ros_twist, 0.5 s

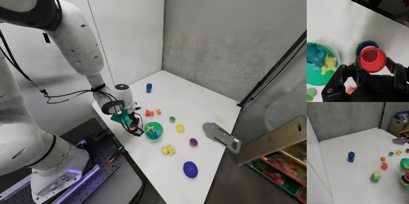R 368 7 114, 0 0 -100, -36 93 0, 68. Camera 185 -383 734, 53 49 -69, 69 -72 2

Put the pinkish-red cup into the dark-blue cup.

twist: {linear: {x: 0.009, y: -0.004, z: -0.058}, angular: {x: 0.00, y: 0.00, z: 0.00}}
gripper: {position: 0.029}
